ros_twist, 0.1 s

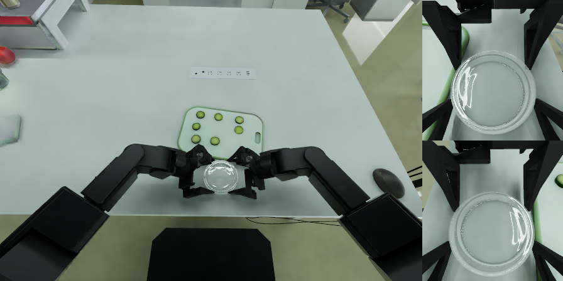R 410 -49 20, 0 79 -62, 100 0 0, 100. L 410 15 21, 0 -79 -61, -100 0 0, 100. Base. Camera 218 22 577, 49 -1 -87, 1 -100 2

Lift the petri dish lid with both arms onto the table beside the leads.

right_twist: {linear: {x: -0.020, y: 0.005, z: -0.012}, angular: {x: 0.00, y: 0.00, z: 0.00}}
right_gripper: {position: 0.096}
left_twist: {linear: {x: -0.020, y: -0.002, z: -0.018}, angular: {x: 0.00, y: 0.00, z: 0.00}}
left_gripper: {position: 0.096}
cmd_vel: {linear: {x: 0.000, y: 0.000}, angular: {z: 0.00}}
